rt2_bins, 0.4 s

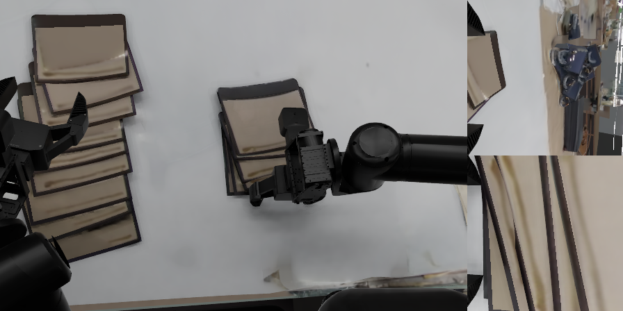R 313 -77 -8, -11 -3 -99, 0 -100 3, 94. L 472 338 196, 93 -24 -29, -24 -97 3, 94. Camera 151 198 863, 28 -20 -94, -6 -98 19

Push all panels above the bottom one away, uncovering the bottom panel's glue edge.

0 129 128 128 128 128 128 0 128 128 128 128 128 128 0
